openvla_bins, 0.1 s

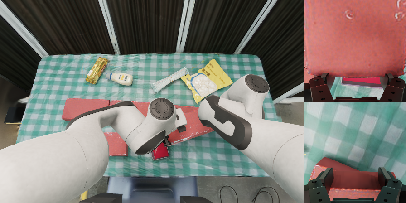R 282 71 787, -5 38 93, 32 88 -34, 59. L 44 146 769, 5 39 92, 32 86 -38, 59. Camera 881, -2 -38 -92

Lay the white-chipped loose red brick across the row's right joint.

113 124 130 128 132 137 178 111 116 133 128 132 137 178
